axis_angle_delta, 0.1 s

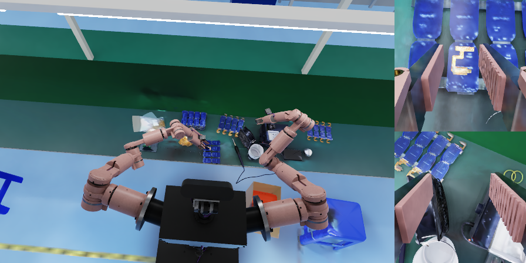R 551 -313 237, 46 20 -87, 41 -91 1, 48. L 451 -10 43, 5 -57 -82, -100 -9 0, 30. Camera -184 21 1362, 49 3 -87, 7 -100 1

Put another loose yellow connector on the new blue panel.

right position: 0.0 0.0 0.0; gripper: 4.9
left position: 1.6 0.9 1.8; rotation: 0.05 -0.08 1.00 16.6; gripper: 3.8
